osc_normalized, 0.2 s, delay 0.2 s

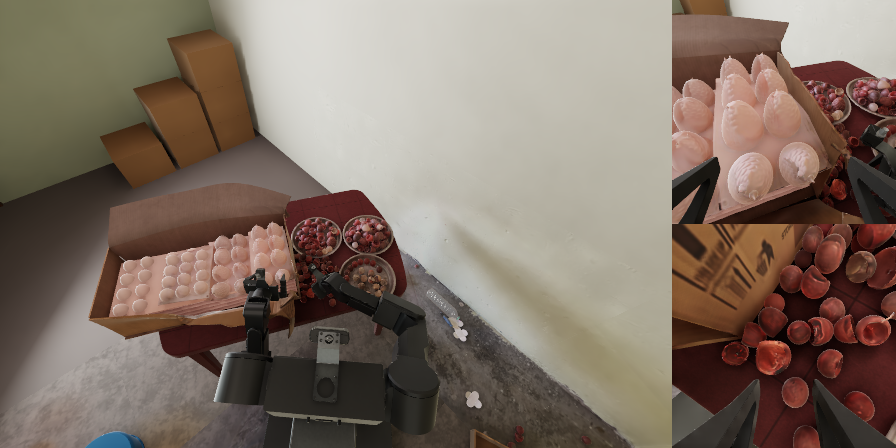R 431 86 75, 25 43 -87, 77 -63 -9, 41. L 364 247 284, 93 2 -36, 3 -100 1, 99. Camera -110 -20 1204, 63 4 -78, 7 -100 1

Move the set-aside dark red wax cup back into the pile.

[-0.010, 0.026, -0.016, 0.000, -0.002, 0.004, 0.16, 0.000, 0.000, 0.000, 0.000, 0.000, 0.000, -0.98]
